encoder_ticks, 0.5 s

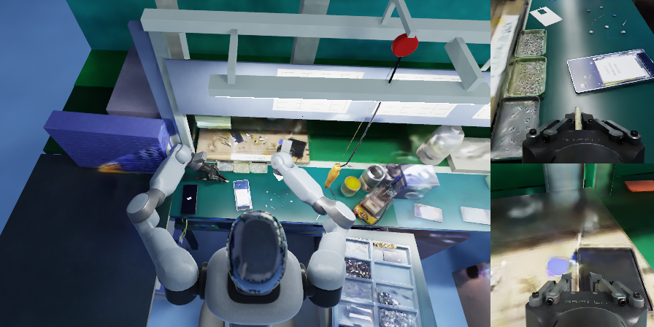R joints -7 68 -30 65 84 -20 56, 766 -206 52, 74 -22 -64, -29 -96 0, 25. L joints -2 -55 41 -49 -23 -4 74, 569 130 11, -7 -67 -74, -99 10 0, 10. Camera -145 28 1368, 52 0 -86, 1 -100 1
1967,2819,1706,2785,3007,1823,2683,25,2030,1417,2511,1485,1790,2005,2894,10

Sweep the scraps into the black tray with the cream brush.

1967,2819,1707,2783,3011,1818,2681,25,2030,1417,2511,1485,1790,2005,2894,0
